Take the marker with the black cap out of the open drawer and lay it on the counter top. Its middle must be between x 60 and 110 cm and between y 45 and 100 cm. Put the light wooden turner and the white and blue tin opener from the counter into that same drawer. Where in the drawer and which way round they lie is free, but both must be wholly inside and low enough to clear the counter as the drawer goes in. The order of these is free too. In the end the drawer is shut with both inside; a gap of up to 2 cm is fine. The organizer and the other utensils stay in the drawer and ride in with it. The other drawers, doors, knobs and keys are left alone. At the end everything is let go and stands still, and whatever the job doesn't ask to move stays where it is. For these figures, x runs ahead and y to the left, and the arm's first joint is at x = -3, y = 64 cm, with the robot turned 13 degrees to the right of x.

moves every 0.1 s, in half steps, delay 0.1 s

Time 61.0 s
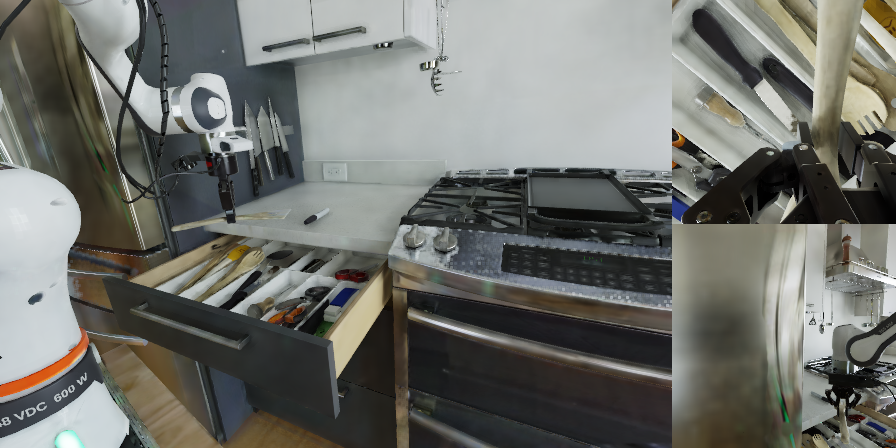C518 R427562461499600498477502597026e409439359

R480530407505514498490
R478546399505516498490
R482538417504512497490
R487550432504514497490
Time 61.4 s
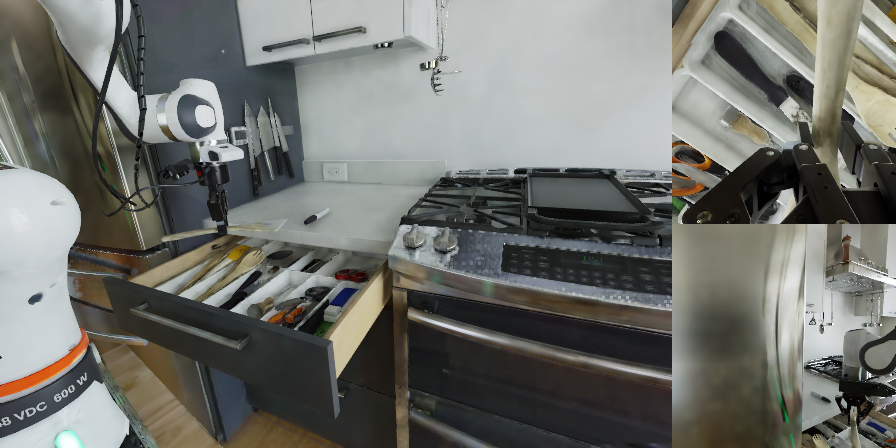C518 R425567450499600498484501599026e407437353

R490562447504514497490
R490580451504516497490
R494568460503512499490
R496576470501510498490
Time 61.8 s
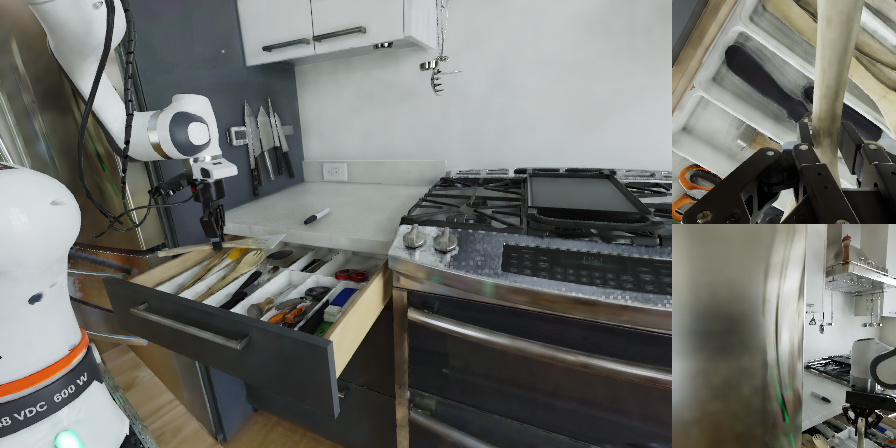C518 R423575444499600499490501600026e407437353

R502584480501508498490
R503590486502508496490
R505580487
R503572486
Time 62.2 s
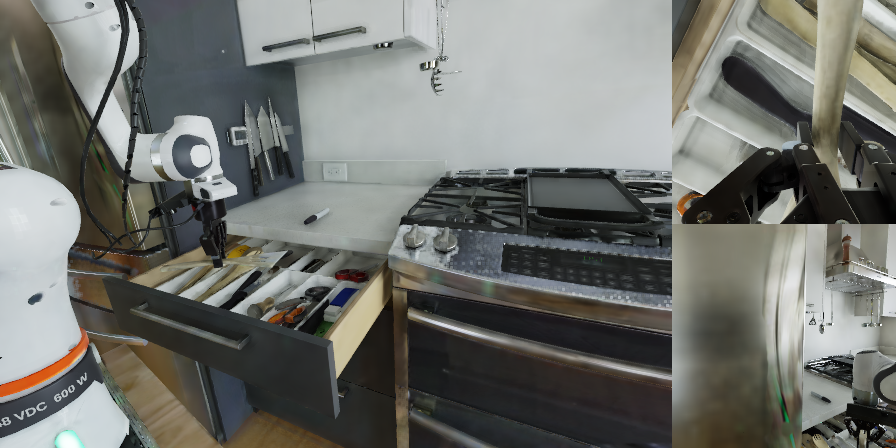C518 R422586443499600500495500600026e409439359

R504560489
R506550489
R506544489
R508536490
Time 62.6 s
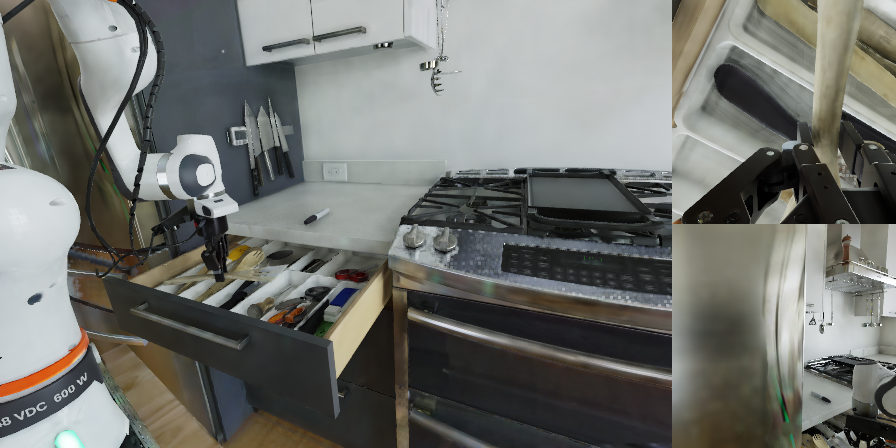C518 R422595442499600500497500600026e412442367

R509530491
R509526491
R508522493
R507520495
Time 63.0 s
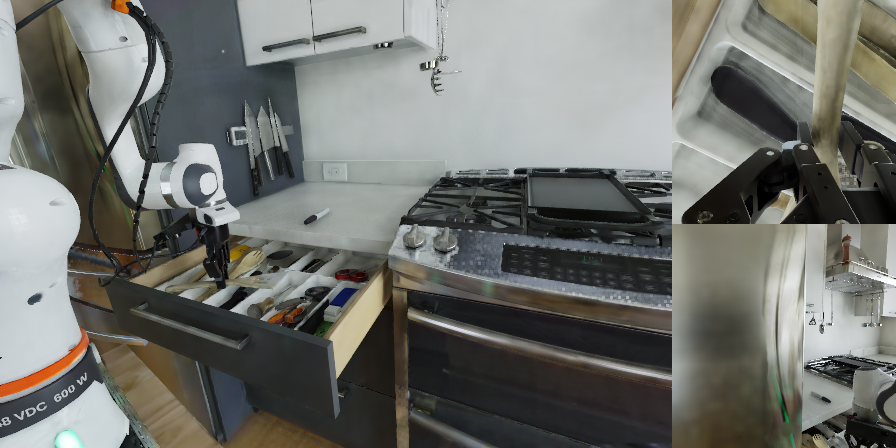C518 R422599442499600499497500600026e414444370

R505518496
R505518496
R505514496
R504510493
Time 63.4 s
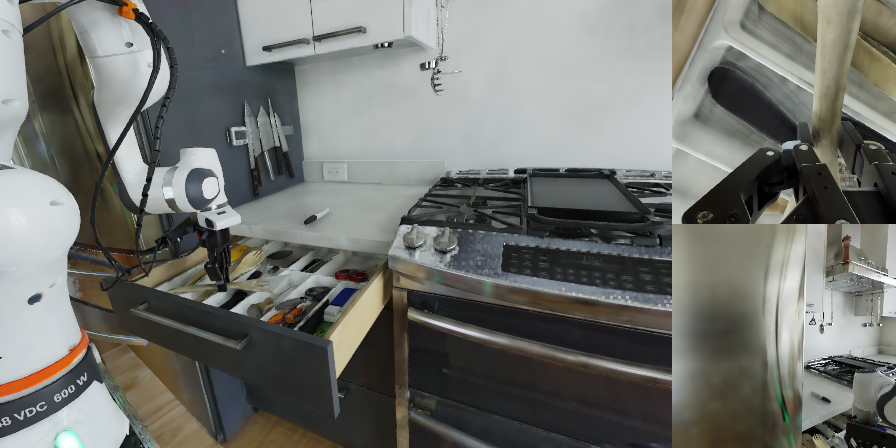C518 R422601442499600500497500600026e415445372

R503506495501498498515
R503504495501498498515
R503502495501498498515
R504502493501498498508
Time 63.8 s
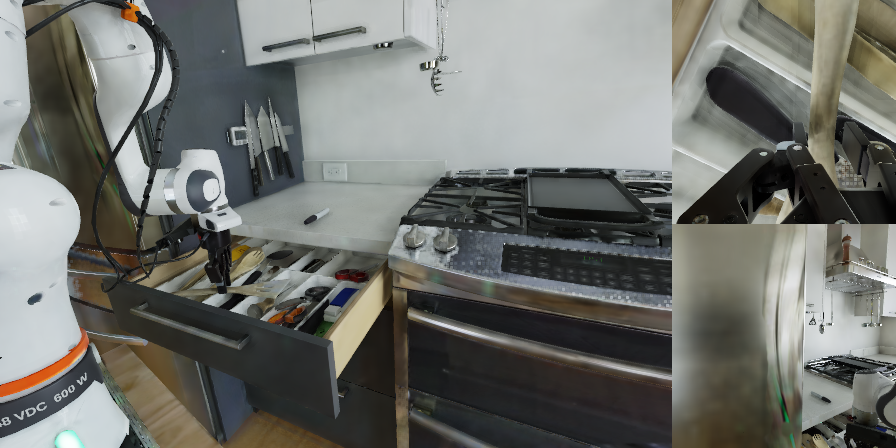C518 R422602442499600499497500600037e415446373

R504502493
R502502492
R500502491
R498502492
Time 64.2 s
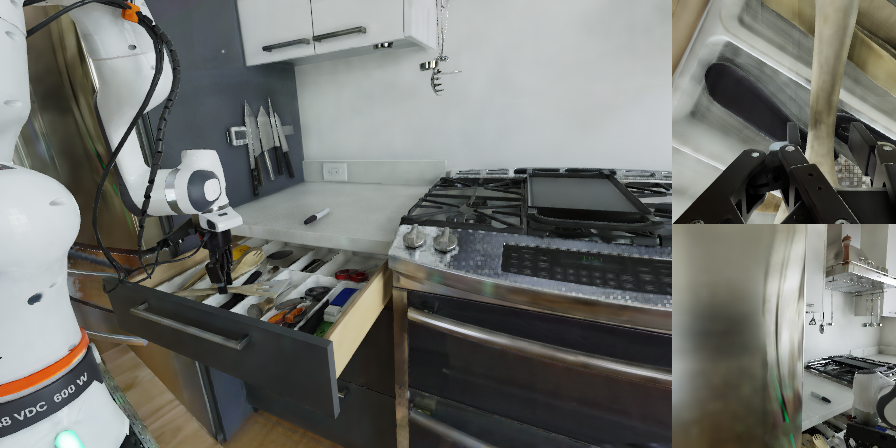C518 R423602442499600500496500600042e415446373

R497500494
R497498496
hold
hold
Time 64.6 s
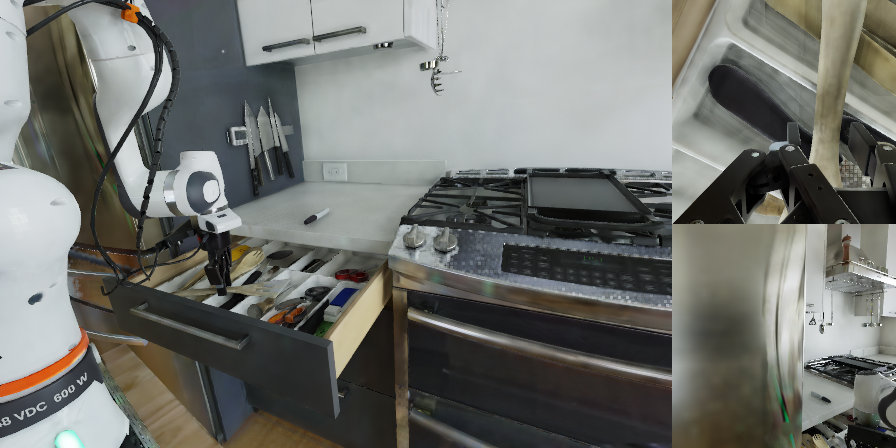C518 R422603441499600500496500600042e415446373

R503496499
hold
hold
hold
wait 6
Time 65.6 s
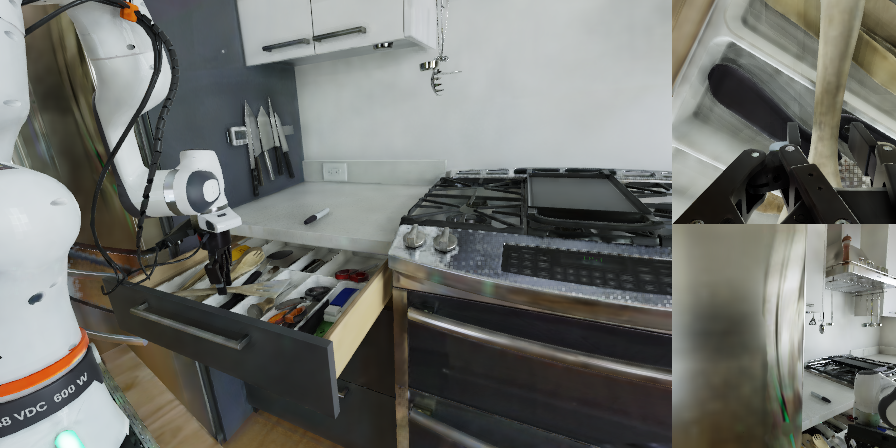C518 R423602441500600500496500600042e415445372

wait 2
R500478500
R500454500500496500500
R499422497496482500500
R496398491491466500500
R486386479487456500500
R478382470486450501500
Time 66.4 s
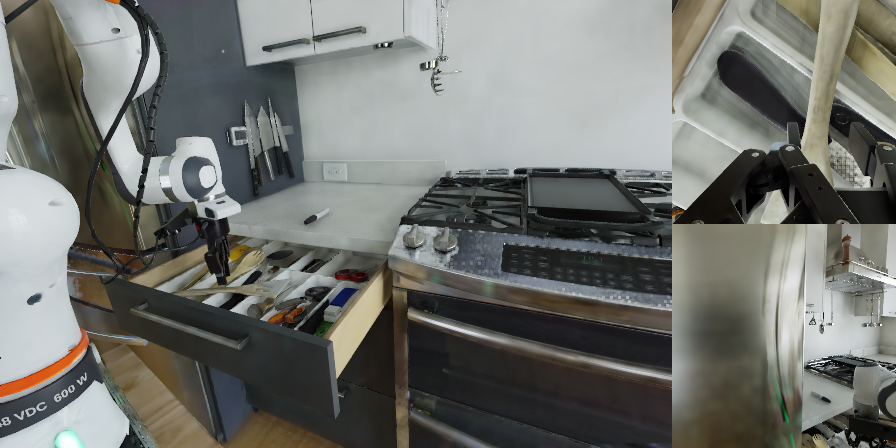C518 R423593441502600499487501599042e412442365

R463402450485450503460
R453422436485450506460
R456452439490462506462
R449474431489462508472
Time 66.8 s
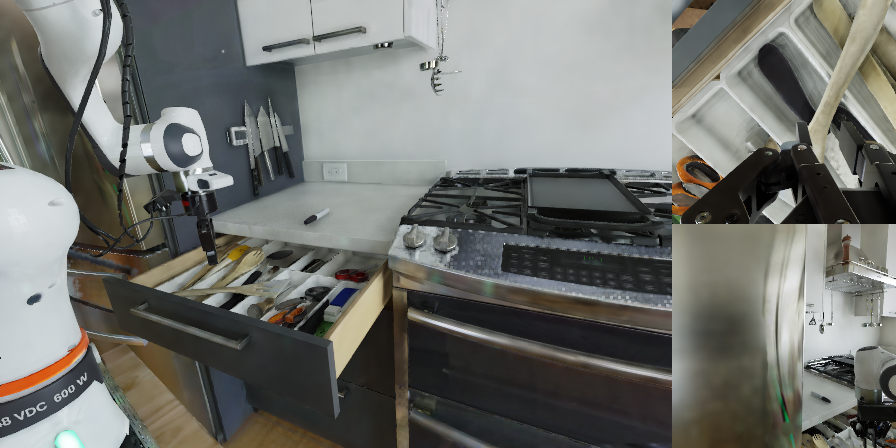C518 R420579436504600493464508593023e405437352

R444486424487460507481
R449494435489466508491
R444494431489464508500
R440492426488460509500
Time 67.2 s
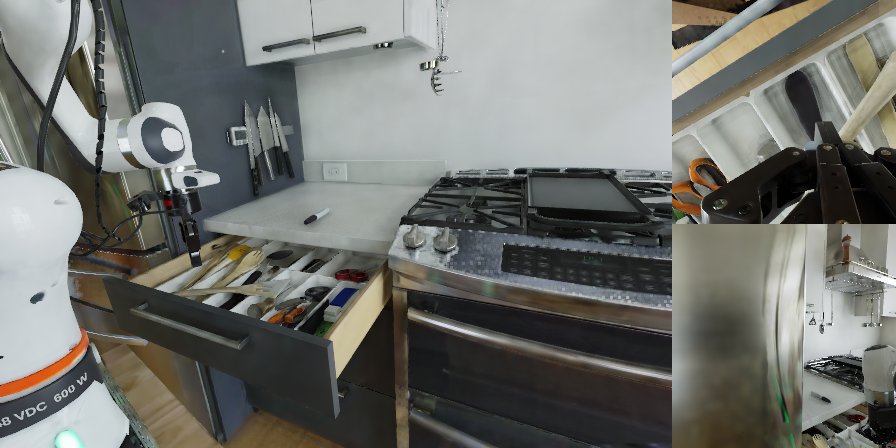C518 R414578426505599489449512585000e401436343

R448492437489466508500
R445490434489462508500
R442490427488460509500
R449492438490466510500
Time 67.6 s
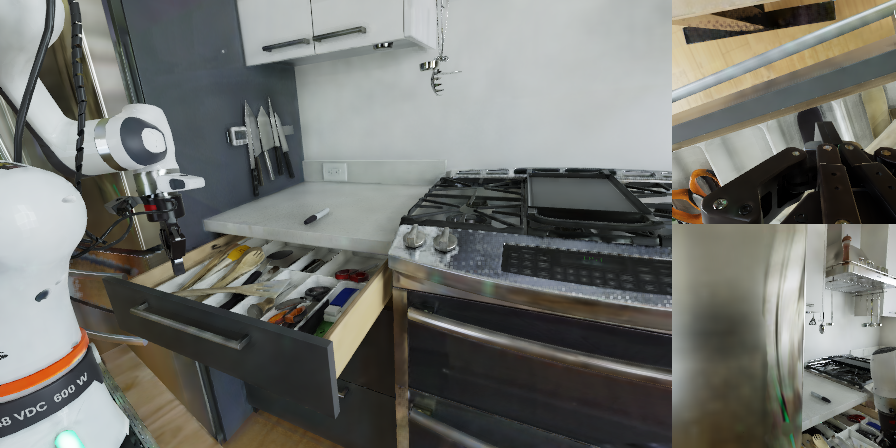C518 R408578417505599485435515574000e399435337

R445492434490464510500
R441492429489460512500
R448492440490466510500
R446504436490464510500
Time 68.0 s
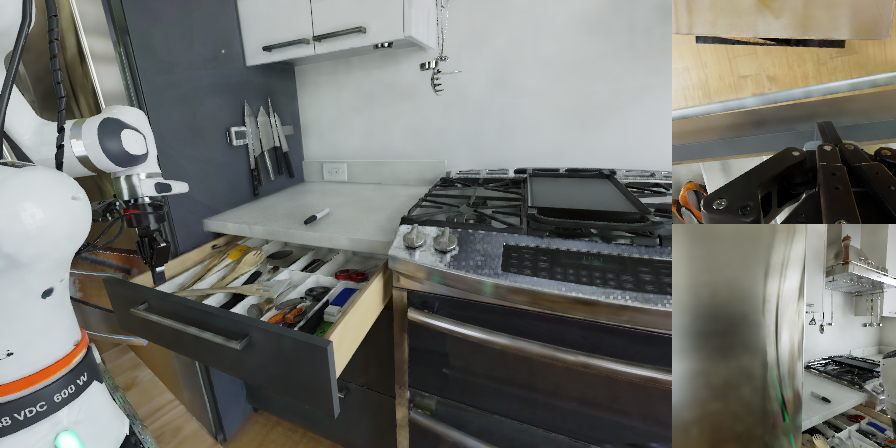C518 R401578407506598481422516561000e397436330

R445518434489462512500
R452518446490468510500
R458538456492478510500
R464556469496488507500
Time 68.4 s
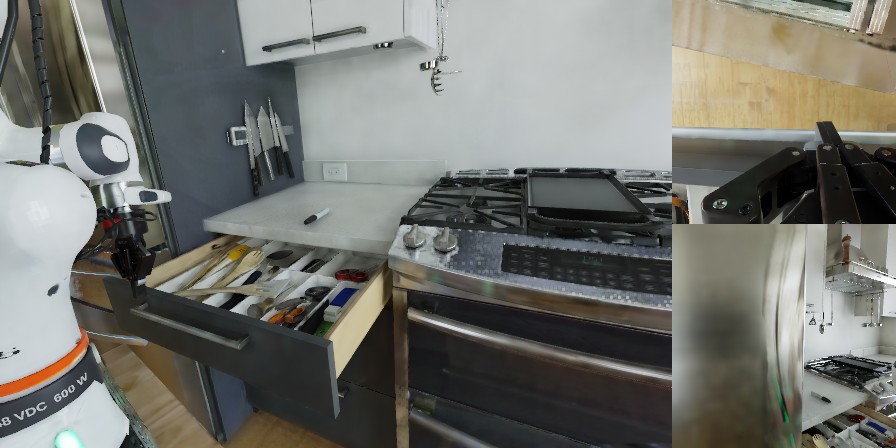C518 R396580398507597477413517547000e397436326

R470578484499494506500
R474596490498496508500
R477602501496498507500
R482604508494500506500
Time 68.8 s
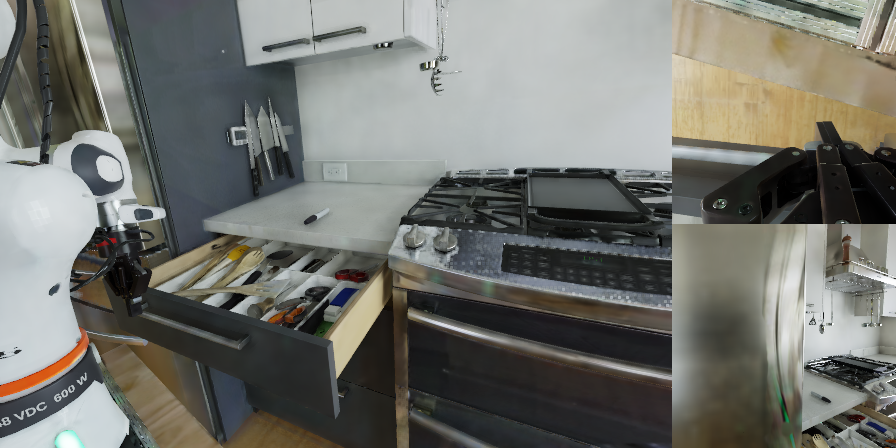C518 R394589395507597479411516543000e397436332

R492584523495500504500
R495562534495502504500
R498538549495502504500
R502522558
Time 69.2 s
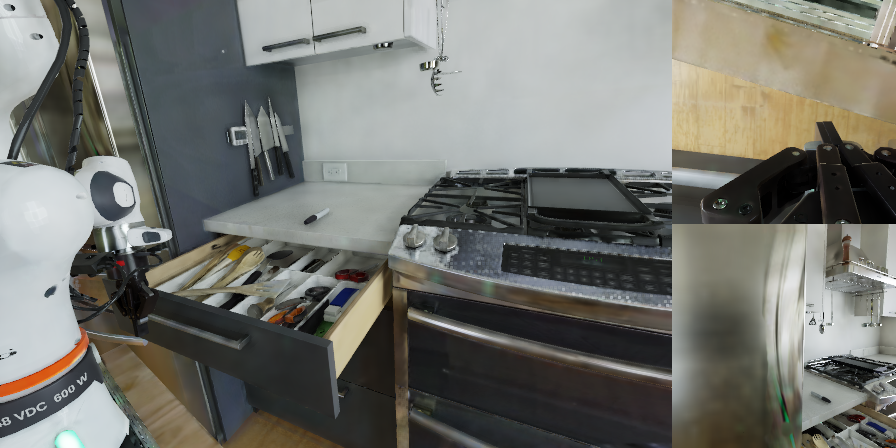C518 R395600395507597477411516543000e400437349

R507514566500502504500
R512510566502502505500
R521510578507502504500
R532510595513500505500
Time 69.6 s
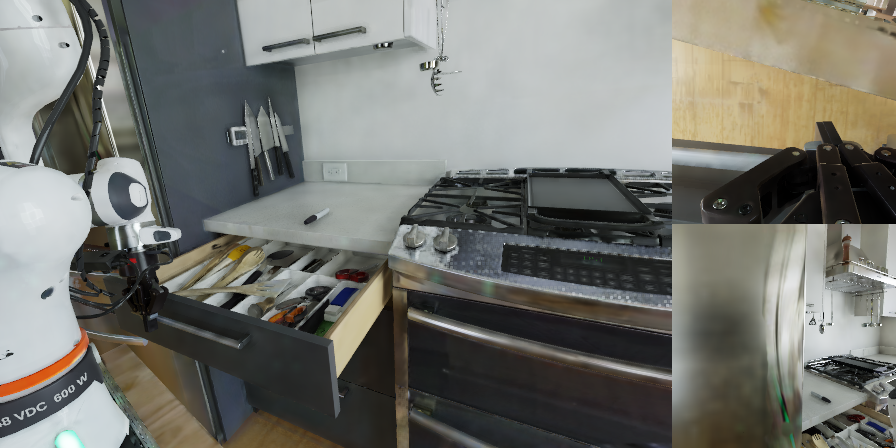C518 R397601401506597477411516544000e402438355

R535508599515502506500
R540508611518502505500
R545508618519502506500
R541508613519500506500
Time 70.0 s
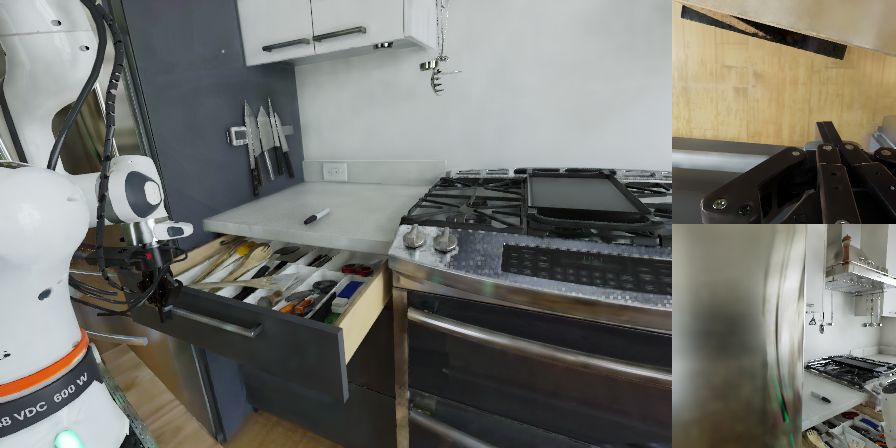C518 R401601410505598483412512545000e404439358

R543508617519500506500
R546508621519498506500
R542508614519498506500
R545508618519496506500
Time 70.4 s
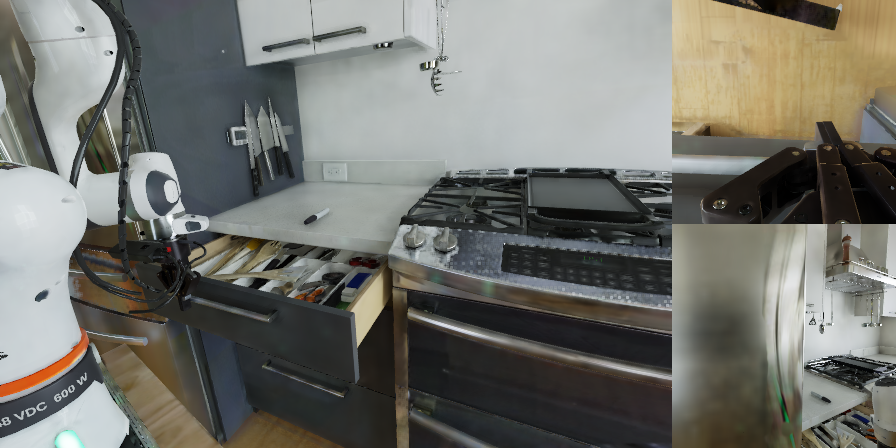C518 R407601421504600492412507548000e408440363

R548506622522496505500
R546506616520496504500
R548506622523496504500
R550508625524494502500
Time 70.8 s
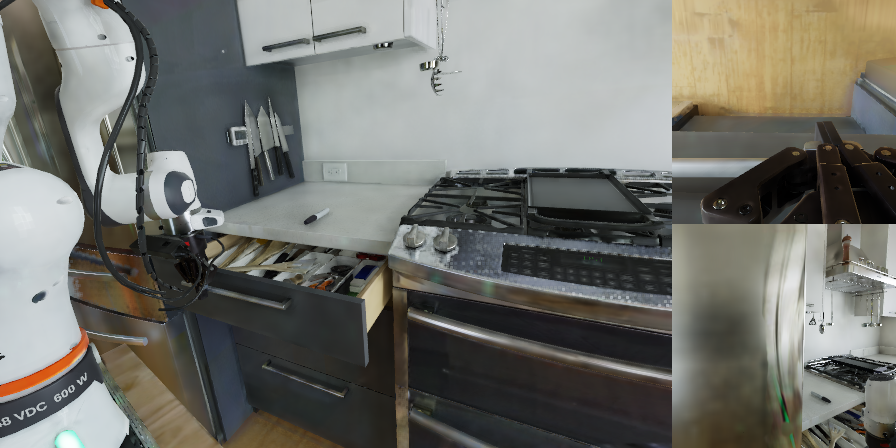C518 R413601433502600500412502548000e411442367

R548508617523494499500
R550508621526494498500
R553508625527496496500
R548508617527496496500
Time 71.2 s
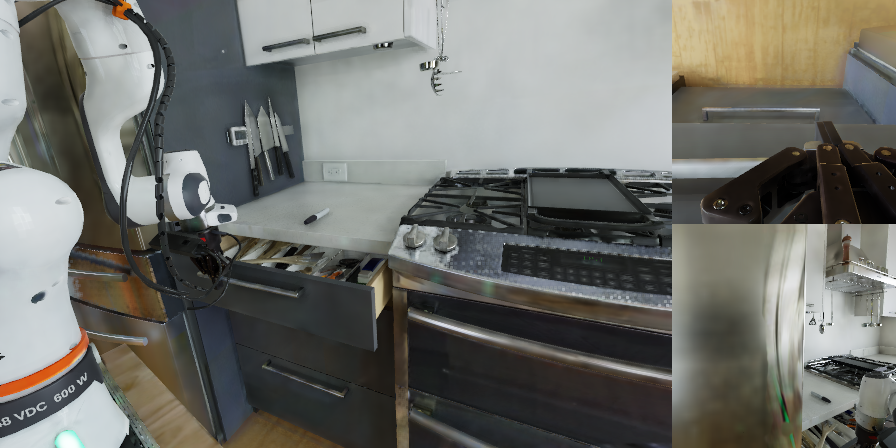C518 R419601446503599512411497546000e414446373

R550506621528498495500
R551506624529498493500
R548506617526500494500
R548506620529498493500
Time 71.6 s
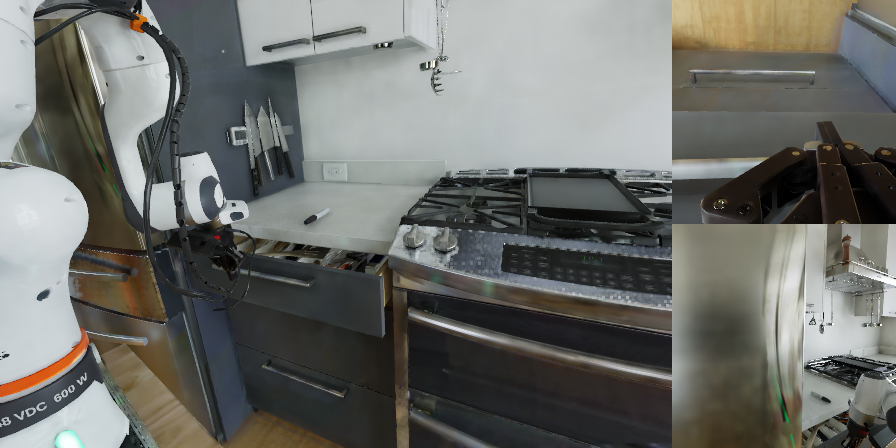C518 R425601456505597522411494545000e415449378

R550506621529498493500
R548506617527498492500
R545504609524498493500
R538504601522498494500
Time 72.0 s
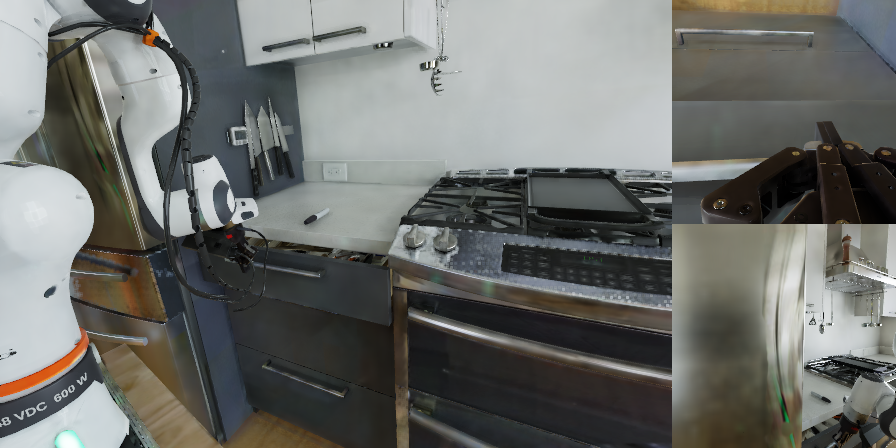C518 R431601467507594533410491544000e415453384

R530504583516498495500
R525504571511498497500
R523506563508498498500
R518506551505498498500
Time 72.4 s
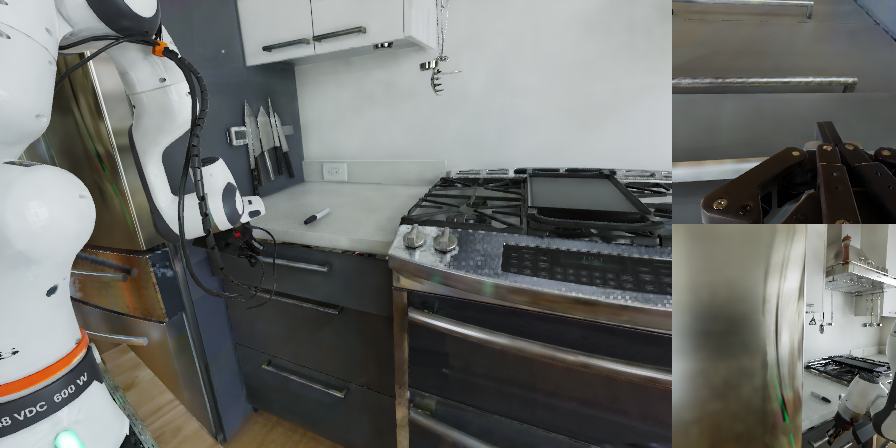C518 R434601475509592539410490543000e415456388

R519508549
R519508549
R519508549
R516508545
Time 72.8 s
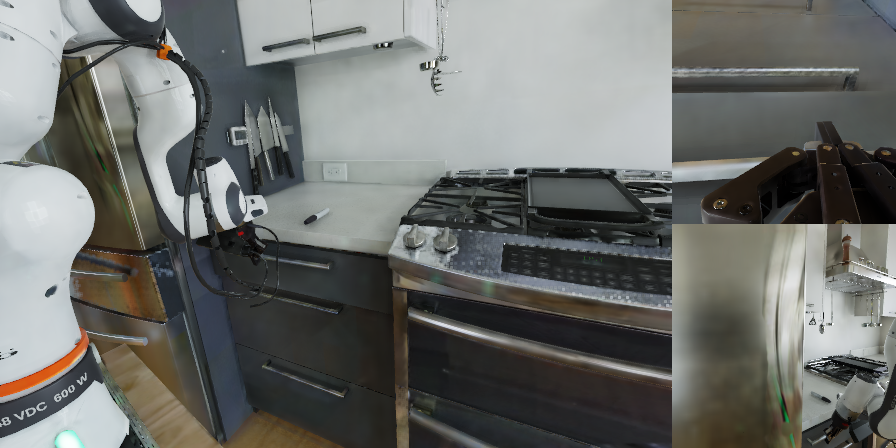C518 R435601478509591540410490543000e416457389

R518508546
R518508546
R518508546
R516508541
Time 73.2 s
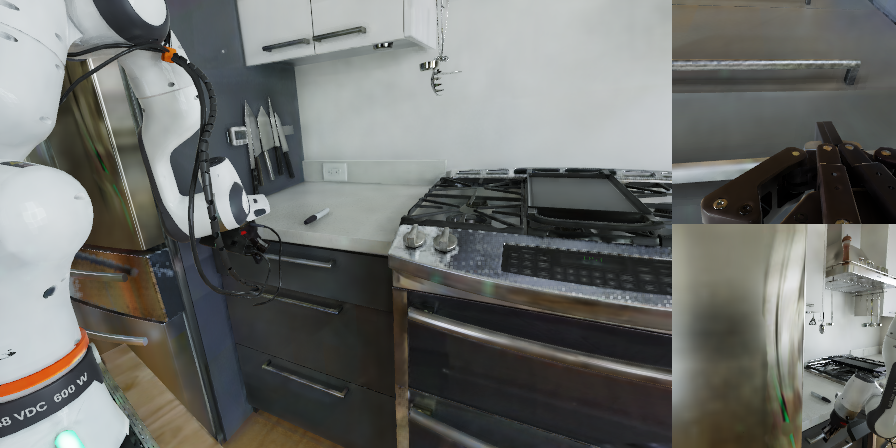C518 R436601480508591541410489543000e417458390

R514508537
R511508534
R511508531
R510508528
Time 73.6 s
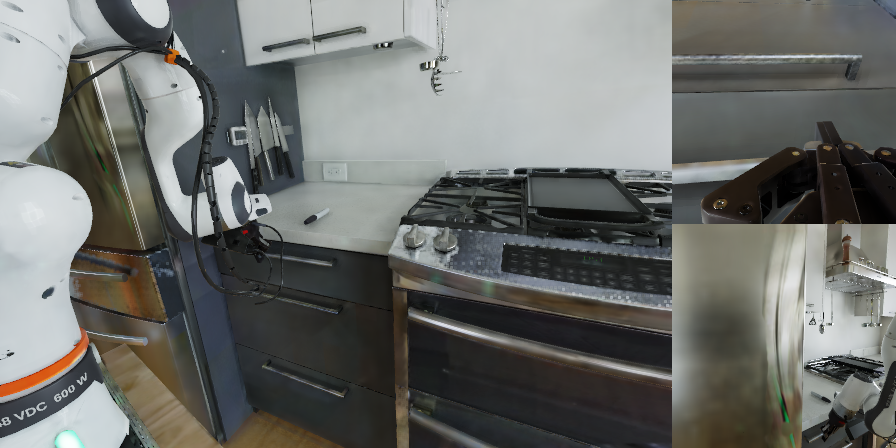C518 R437601482509591541410489543000e418459390

R511506526
R511506522
R508504518
R507504513
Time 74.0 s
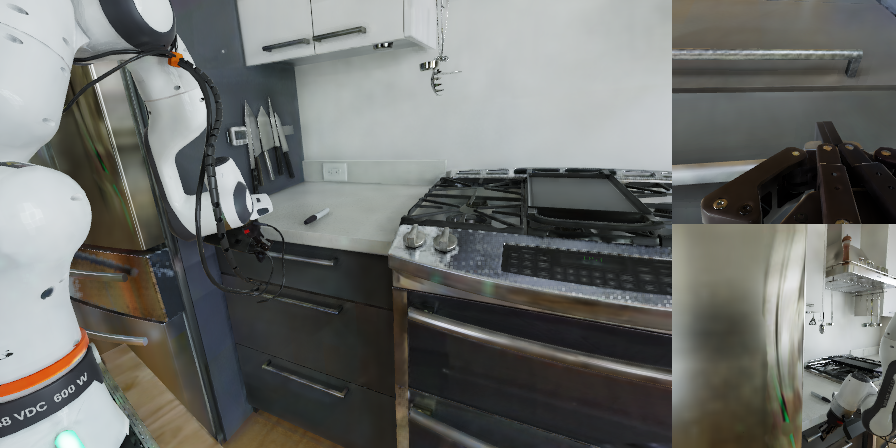C518 R437602484508591541410489542000e418460391

R506500510
R507496508
R506494506
R506494506
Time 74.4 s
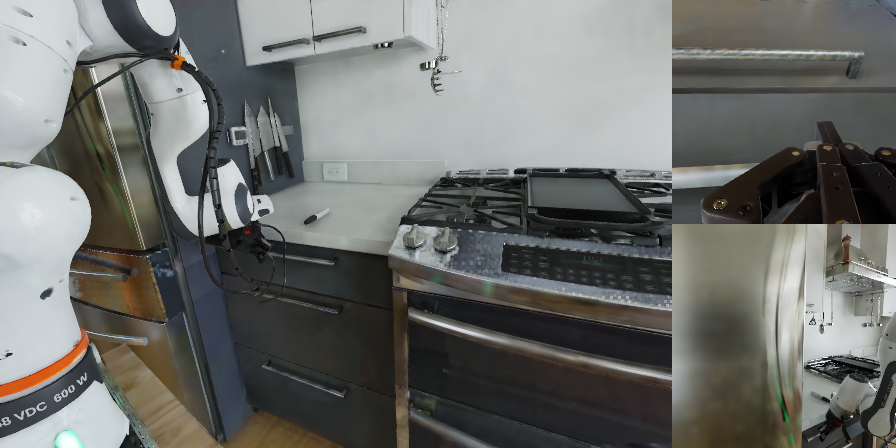C518 R437603484508591540410490542000e418460392

R506494506
R498486487
R488476468
R471454436501500498540
R453432402501502498540
R445396383495502502540
R451412394493504505540
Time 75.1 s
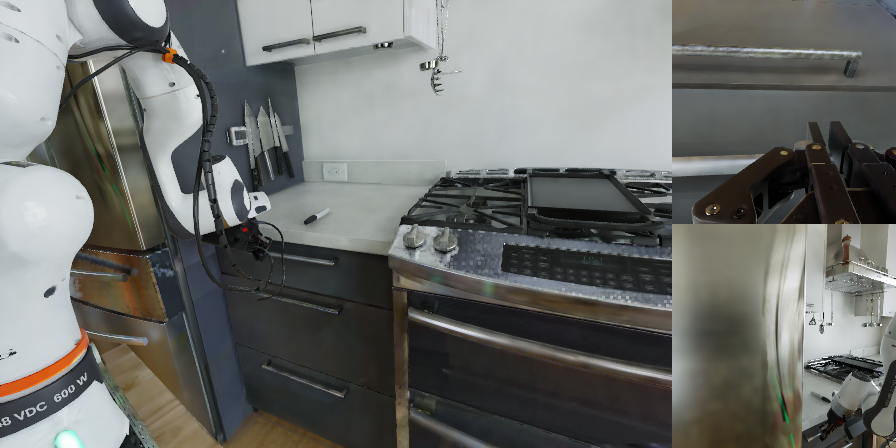C518 R436598482510591541409491540017e416457389

R457396390485508507540
R466392390480508507540
R471384391476506507540
R476402398477504504539
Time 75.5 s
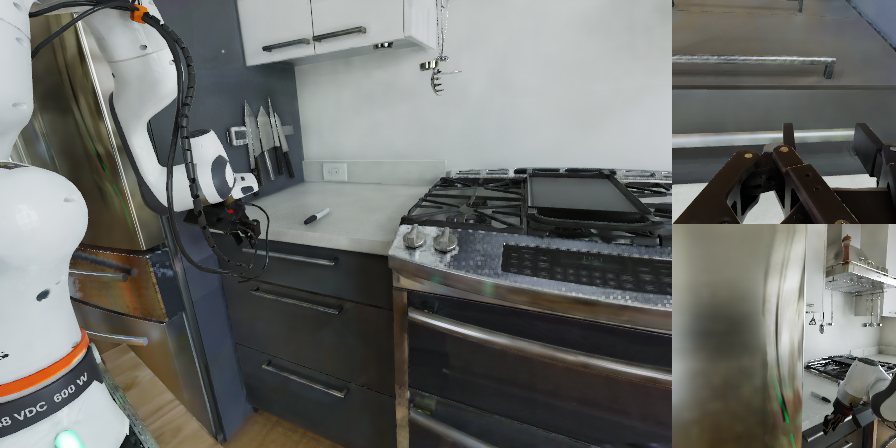C518 R431583475508592537410490543053e415446374

R477428405480502503530
R479466418486500501521
R482496429489500503511
R487514440492502502500
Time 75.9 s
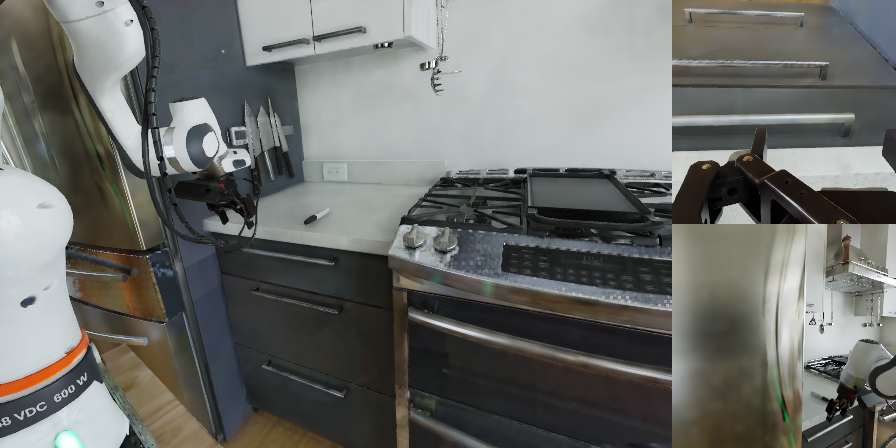C518 R429570469507595532410492543086e410439360

R489522446494502503500
R488520450494502503500
R488518455494502503500
R489512462
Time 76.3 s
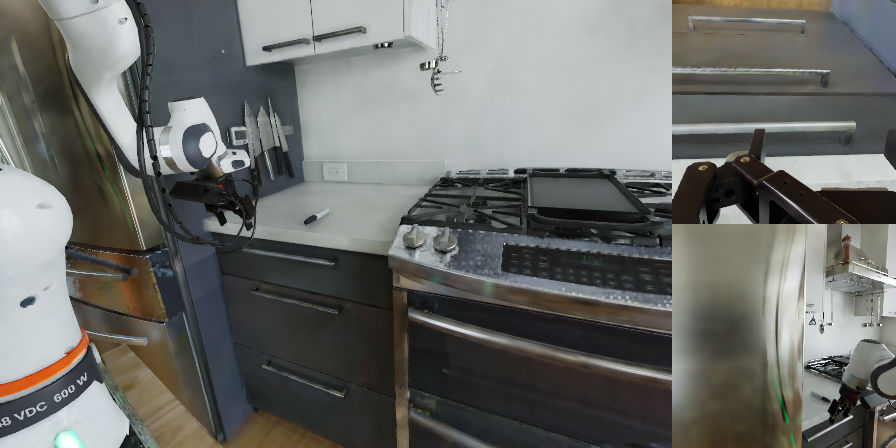C518 R429571466506595530410492544087e410439358

R492504473
R495498484
R498496492
hold
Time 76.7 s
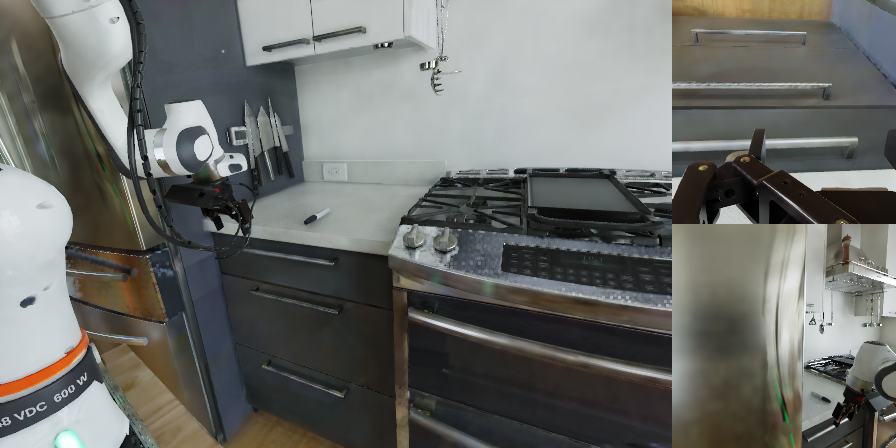C518 R428572462506596528411492544087e409438356

hold
R498502504
R499504506
R499504506
R499502506
R499502506
R499502506
R500502504
R502502505
R502502505
R502502505
R502502505
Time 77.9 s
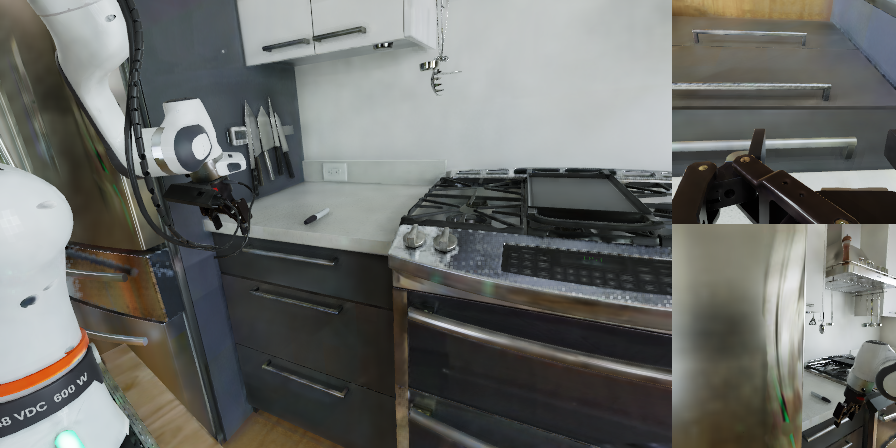C518 R427571462506596528411493544087e408438356

R501502503
hold
hold
hold
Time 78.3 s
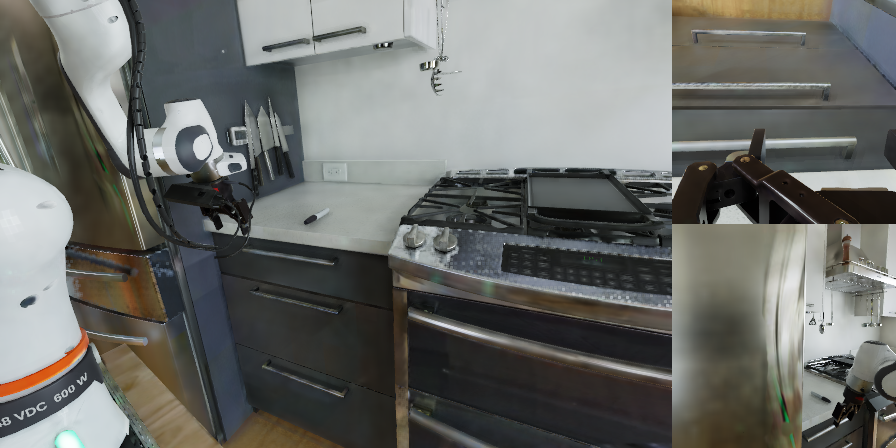C518 R427572462506596528411492544087e408438356

hold
hold
hold
hold
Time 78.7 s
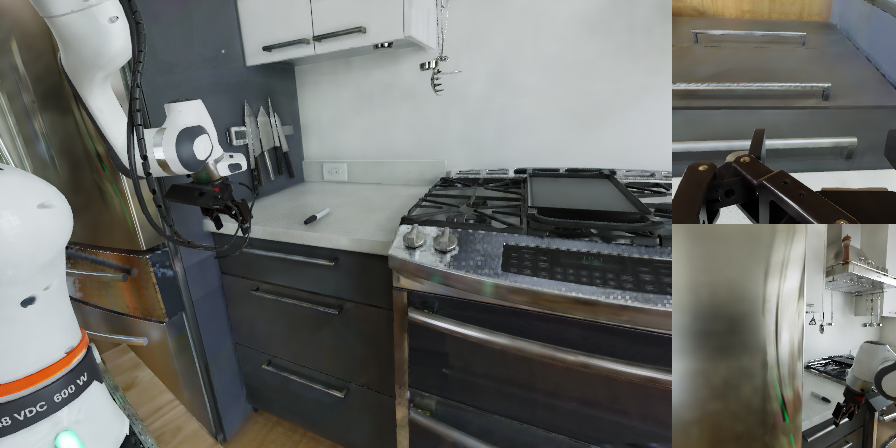C518 R428572462506596528411492544087e409438356

hold
hold
hold
hold
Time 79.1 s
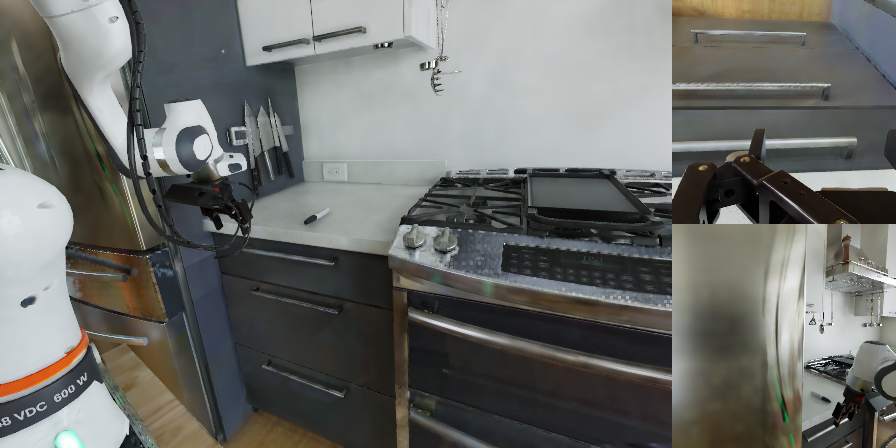C518 R428572462506596528411492544087e408438356

hold
hold
hold
hold
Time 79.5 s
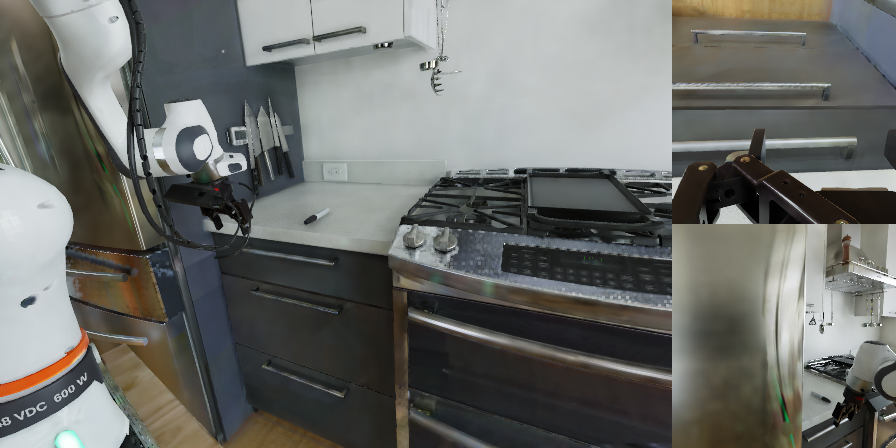C518 R428572462506596528411492544087e408438356

done
